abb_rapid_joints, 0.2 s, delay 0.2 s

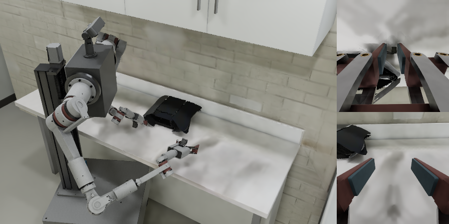R joints 130 -55 -137 -92 90 38 -41, 518 -74 111, 43 83 -36, 89 -46 -1, 63. L joints -69 -109 165 -104 74 137 76, 209 204 25, 22 64 -73, -94 34 1, 19. Camera 539 -1497 1290, -9 82 -56, 99 10 0
T_ROB_R: MoveAbsJ [130.1,-54.7,-136.8,-92.5,89.8,37.7,-40.7], vmax, fine, tool0;
T_ROB_R: g_MoveTo 63.2;
T_ROB_L: MoveAbsJ [-69.4,-109.1,165.4,-104.1,73.7,136.7,76.2], vmax, fine, tool0;
T_ROB_L: g_MoveTo 18.9;

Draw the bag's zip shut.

T_ROB_R: g_MoveTo 64.3;
T_ROB_L: MoveAbsJ [-67.5,-109.5,164.8,-102.6,77.0,135.2,76.5], vmax, fine, tool0;
T_ROB_L: g_MoveTo 0.0;
